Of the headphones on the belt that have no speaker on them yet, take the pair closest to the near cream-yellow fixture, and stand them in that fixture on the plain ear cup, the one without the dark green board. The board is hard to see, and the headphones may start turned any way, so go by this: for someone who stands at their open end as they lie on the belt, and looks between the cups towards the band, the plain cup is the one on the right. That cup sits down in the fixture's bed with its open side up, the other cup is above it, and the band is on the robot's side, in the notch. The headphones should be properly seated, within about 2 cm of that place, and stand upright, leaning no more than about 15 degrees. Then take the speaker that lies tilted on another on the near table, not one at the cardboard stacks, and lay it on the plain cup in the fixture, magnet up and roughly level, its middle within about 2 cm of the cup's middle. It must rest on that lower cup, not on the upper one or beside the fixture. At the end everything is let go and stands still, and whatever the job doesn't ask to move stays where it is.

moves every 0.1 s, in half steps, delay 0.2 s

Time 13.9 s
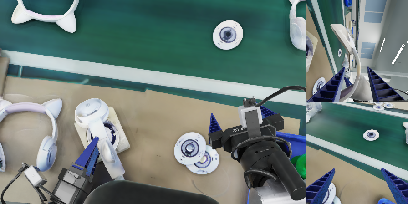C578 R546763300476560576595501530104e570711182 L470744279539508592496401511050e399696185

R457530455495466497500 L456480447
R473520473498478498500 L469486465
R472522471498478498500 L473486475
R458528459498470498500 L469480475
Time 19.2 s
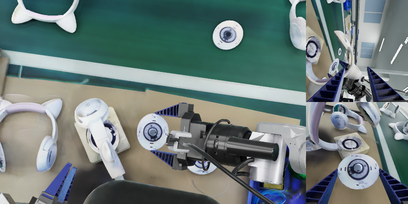C578 R498770287414549516508482598088e587676254 L458739265539508592496401511050e389683183

R457514510473464499490e394538540
R468508516484476501490
R480506512494490501490
R483508505
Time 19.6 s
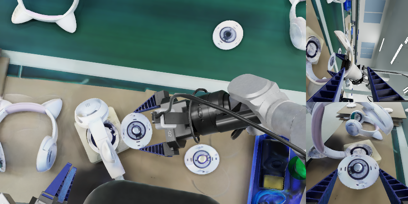C578 R488771288413546482481503598088e568680264 L458739265539508592496401511050e389683183

R484506499498498500490
R483504497e494522489
R487504498e502522487
R485498505498502502490
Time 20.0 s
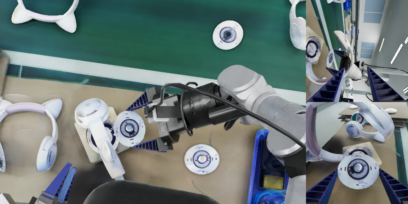C578 R485772288414546479479504598088e562683265 L458739265539508592496401511050e389683183

R487500505
R486502501
R492502499
R496500499e501512492
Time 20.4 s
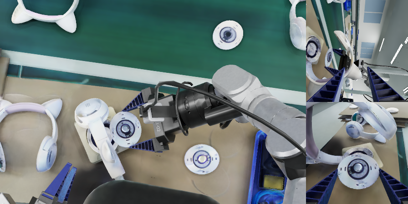C578 R483772288414546479479505598088e561686263 L458739265539508592496401511050e389683183

Re503510493
R499496504
hold
hold
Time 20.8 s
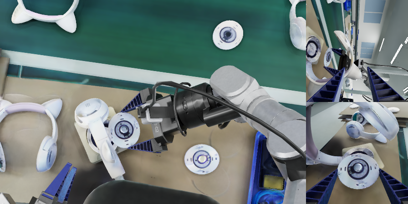C578 R482773288414546479478505598088e561687263 L458739265539508592496401511050e389683183

hold
hold
R487502498500496498490
R475504495502494498490
R459504489501490496490
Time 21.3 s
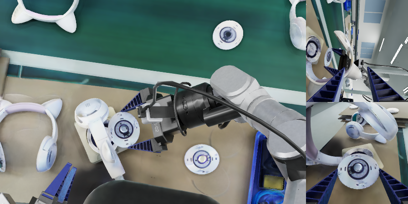C578 R482773288414546479478505598088e561687263 L458739265539508592496401511050e389683183

R461508489501488494490
R470506493503490495490e473512497
R481508495501496496490e486516492
R475502498
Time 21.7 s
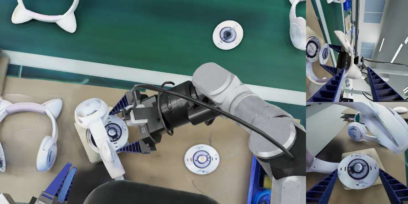C578 R475774286417549473471505596088e554688264 L458739265539508592496401511050e389683183

R477504496500498500490
R485506495
R489506496
R491508498
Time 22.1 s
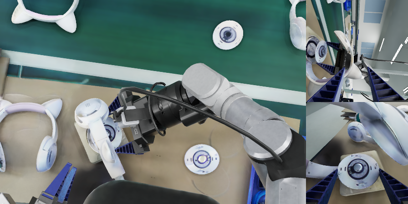C578 R471775285418550472470505595088e551690263 L458739265539508592496401511050e389683183

R489508496
R489508494
R493508493e494514491
R497506496e499512492
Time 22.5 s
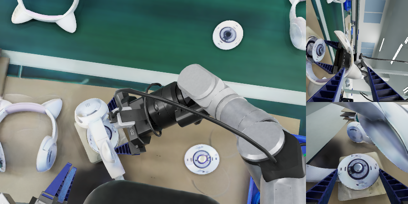C578 R468776285418550472470505595088e549691262 L458739265539508592496401511050e389683183

R494496501
R498498500
hold
R500500500500500500516
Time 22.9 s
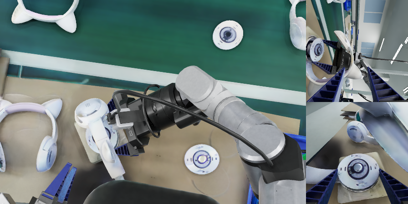C578 R468777285418550472470505595088e548692262 L458739265539508592496401511050e389683183

R500500498500500500516
R500500498500500500512
hold
hold
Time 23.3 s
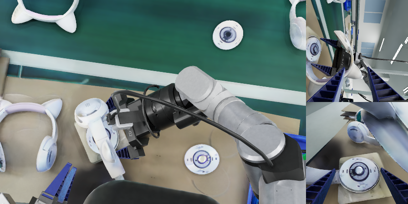C578 R468777284418550472470505595101e549692262 L458739265539508592496401511050e389683183

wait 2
R518492507
R537484513
R548476520
R544472516
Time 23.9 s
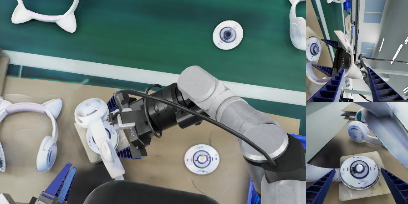C578 R470776285418550472470505595102e551691262 L458739265539508592496401511050e389683183

R537474513
R526480509
R532474510
R544464516
